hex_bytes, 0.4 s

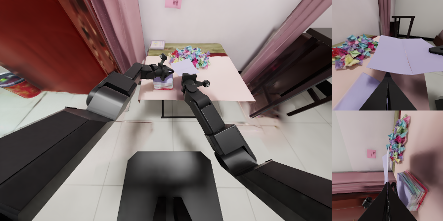R 119 359 448, 2 13 99, 4 99 -13, 1. L 44 399 528, 89 26 38, 39 1 -92, 0. Base. Camera 526, 0 86 50, 100 0 0

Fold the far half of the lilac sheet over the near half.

7F485D7FE79B7F37CAFFF89B72E88E84577B7EDFFF800800800
